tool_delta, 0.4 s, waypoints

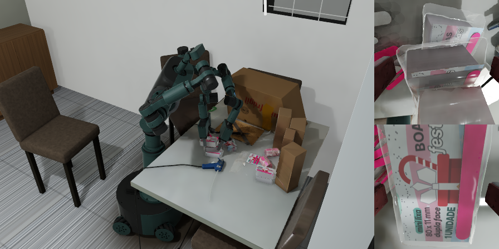R 115 1181 1566, 13 99 -3, -25 0 -97, 80. L 187 1212 1555, -39 90 -21, -4 -24 -97, 79. Base. Head -8 63. Camera 1271, 0 56 83, 100 0 0

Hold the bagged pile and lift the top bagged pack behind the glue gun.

R500500504500500500499 L500500507500500500499 B500500500 E500499
